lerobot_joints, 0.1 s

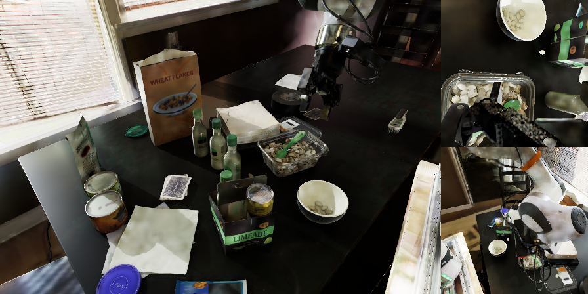R joints 23 18 -55 -136 43 110 -41, 381 -111 194, -9 59 -80, 37 77 52, 87. Camera 198 498 541, 51 -63 -59, -79 -61 -4
{"j1.pos": 23.4, "j2.pos": 17.6, "j3.pos": -55.1, "j4.pos": -135.5, "j5.pos": 43.0, "j6.pos": 109.7, "j7.pos": -40.6, "grip.pos": 99}

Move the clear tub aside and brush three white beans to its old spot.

{"j1.pos": 29.9, "j2.pos": 23.2, "j3.pos": -64.5, "j4.pos": -139.3, "j5.pos": 55.4, "j6.pos": 117.2, "j7.pos": -48.2, "grip.pos": 99}
